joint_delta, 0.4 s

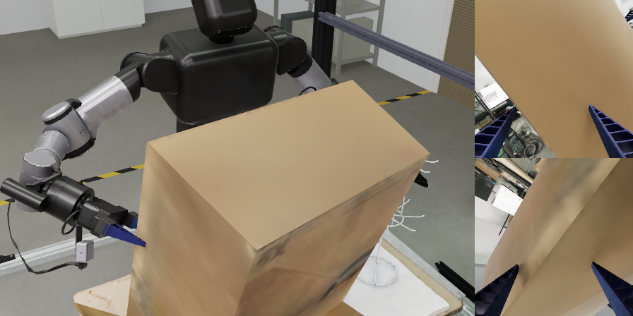R joints -24 -71 -5 -59 -137 65 -19, 513 -426 483, 76 57 -31, -64 58 -50, 103. L joints -12 41 -31 -130 -28 19 53, 440 28 469, 79 -60 13, -51 -76 -40, 103. Camera 1421 -718 1223, -76 41 -50, 48 88 0

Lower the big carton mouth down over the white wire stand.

R390553491531485514435500 L441520546502480475521500
